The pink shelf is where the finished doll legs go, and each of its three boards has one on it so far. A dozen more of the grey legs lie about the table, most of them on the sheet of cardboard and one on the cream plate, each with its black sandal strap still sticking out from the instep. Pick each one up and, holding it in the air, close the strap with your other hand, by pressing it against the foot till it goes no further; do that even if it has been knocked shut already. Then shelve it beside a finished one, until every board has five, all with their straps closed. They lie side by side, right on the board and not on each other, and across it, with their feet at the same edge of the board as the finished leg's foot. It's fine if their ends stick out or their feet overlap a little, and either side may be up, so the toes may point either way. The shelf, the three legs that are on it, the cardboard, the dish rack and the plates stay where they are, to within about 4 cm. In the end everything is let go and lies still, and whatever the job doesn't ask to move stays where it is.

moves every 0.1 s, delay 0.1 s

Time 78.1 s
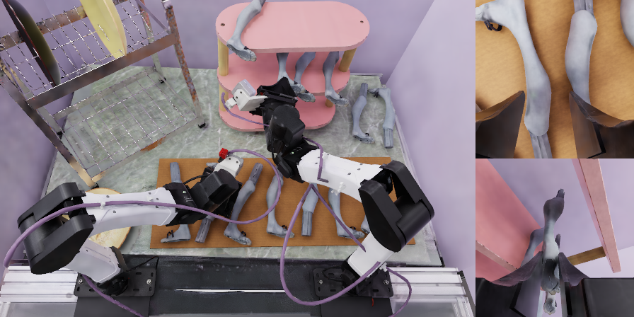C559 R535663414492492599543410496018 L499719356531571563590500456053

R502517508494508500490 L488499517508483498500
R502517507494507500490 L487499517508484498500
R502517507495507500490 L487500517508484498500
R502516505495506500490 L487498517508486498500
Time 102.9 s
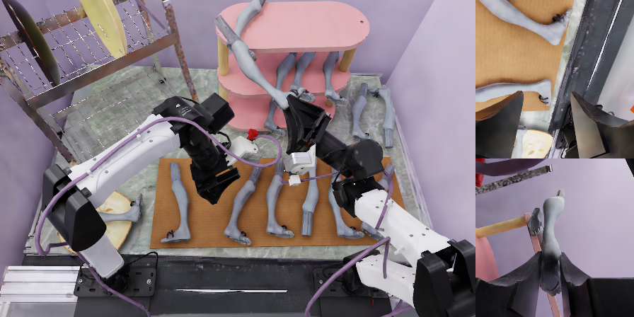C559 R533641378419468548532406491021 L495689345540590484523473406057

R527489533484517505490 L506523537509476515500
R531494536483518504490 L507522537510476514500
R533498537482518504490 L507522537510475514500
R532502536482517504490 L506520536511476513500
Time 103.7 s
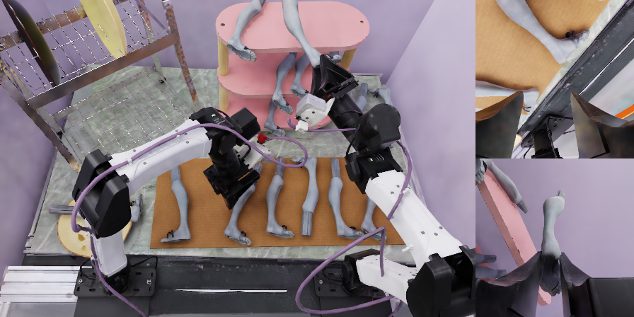C559 R550628396442471576538408493021 L502701346524596488556476421057

R535510535482517504490 L507522535512477512500
R533510532483516504490 L506521535512478512500
R535509532483517504490 L507523535512478512500
R533509530484516504490 L507524534512478512500
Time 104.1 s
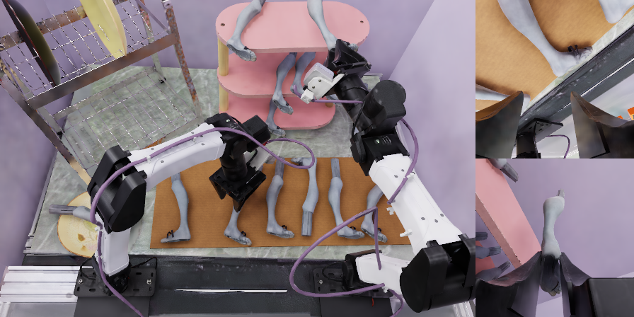C559 R560626406457478588539408496021 L505708347517598490569480431057

R532508528485516504490 L506523534513479512500
R524510519487512503490 L503517533513484510500
R520512515488510503490 L501514533514485509500
R518511512489508503490 L500512533514487508500
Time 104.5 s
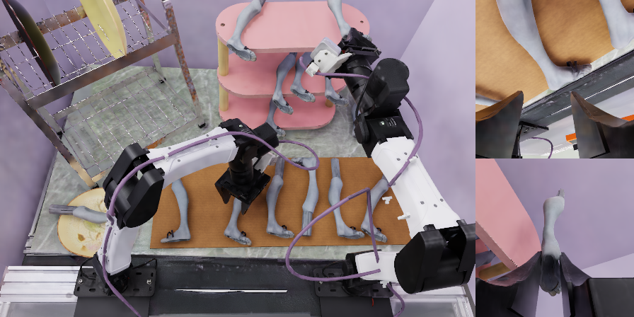C559 R568625414471485595541409499021 L508713347511599490579486441057

R518508512491508503490 L500513533514487508500
R517508511492507503490 L500513532513489508500
R514508508492506503490 L499512532513490508500
R512507507493505503490 L498511532513491507500
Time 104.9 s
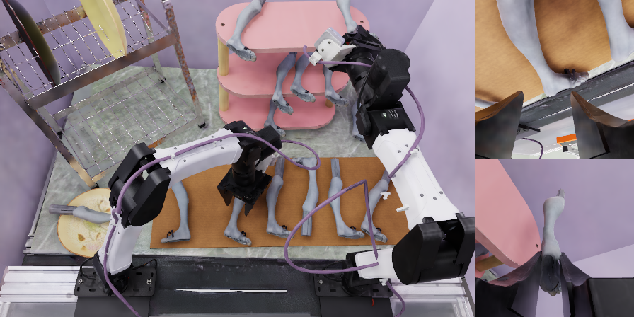C559 R572626418478490597542409500021 L510716347508599491584488447057

R511505506494504503490 L497510532513491507500
R510504506494504502490 L497510531513492507500
R510505506494504502490 L497510531513492507500
R508505505494503502490 L497509531514493507500
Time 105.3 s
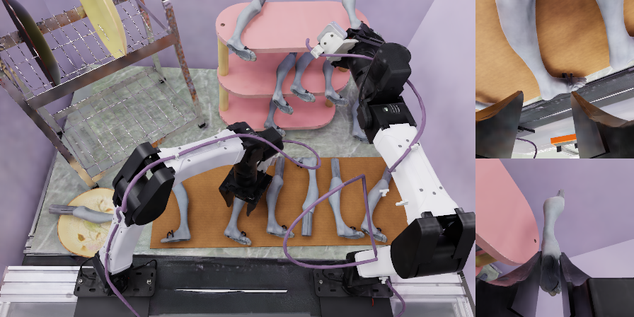C559 R575626420483493598543410501021 L511717347507599491586489451057

R506506502495502502490 L496507531514494506500
R505506500496501502490 L496506532514495506500
R503505500496500502490 L495505532514496505500
R502505500497500502490 L495505532513496506500
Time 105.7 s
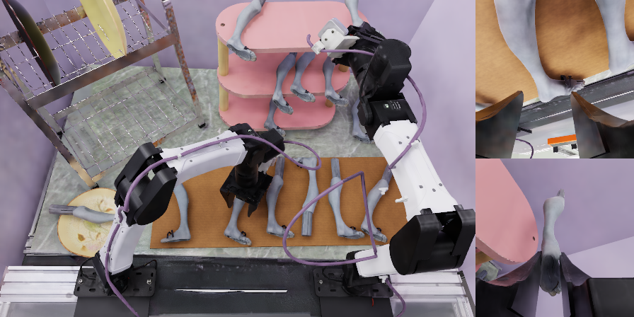C559 R576626421485494599543410501021 L511718347506599491587490452057

R502504499497500502490 L494506531513496506500
R501504500497500502490 L494505529512496506500
R501502500 L491504523511497505500
L491502519509498505500
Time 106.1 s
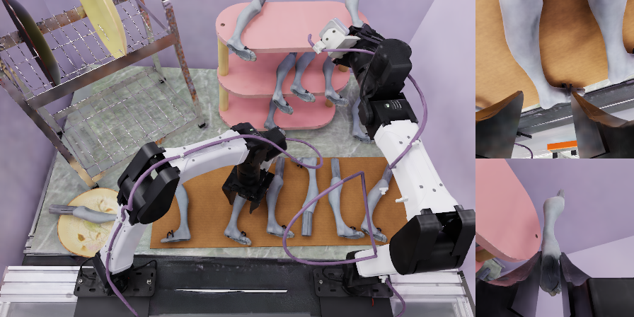C559 R577627421485496599544410503021 L512719350505600496588493453057

L492501515507499504500
L493500510505499503500
L495500505503500502500
L498500502
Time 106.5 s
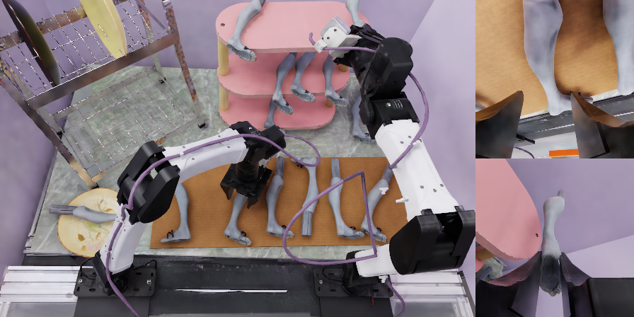C559 R577627421486497599545411504021 L511720354502600502589499454057

hold
hold
hold
L500499498
